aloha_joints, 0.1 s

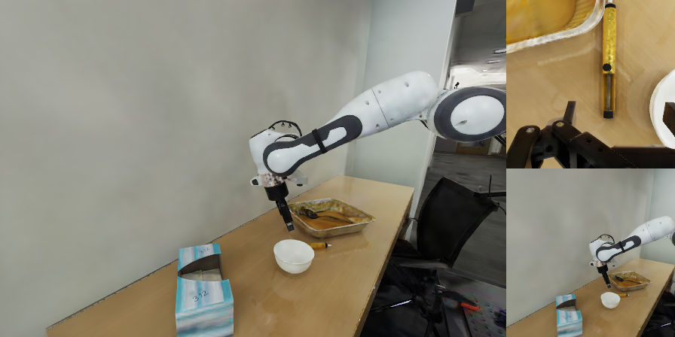R joints 7 45 -4 -74 -8 101 -31, 667 10 100, -28 -20 -94, -60 80 0, 89. Camera 380 676 475, 54 -81 -23, -83 -56 1
[0.123, 0.778, -0.061, -1.290, -0.146, 1.768, -0.544, 1.00]

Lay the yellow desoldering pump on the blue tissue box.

[0.106, 0.747, -0.056, -1.354, -0.131, 1.808, -0.555, 0.55]
